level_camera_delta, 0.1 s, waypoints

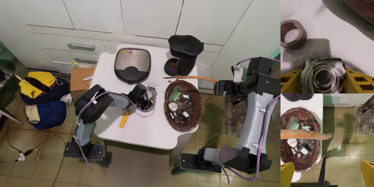R 406 654 375, 4 90 43, 99 0 -10, 93. L 68 952 472, 58 72 37, 53 0 -85, 50. Camera 965, 1 88 48, 100 -1 0

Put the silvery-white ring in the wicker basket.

R500500500 L486470483500499503493
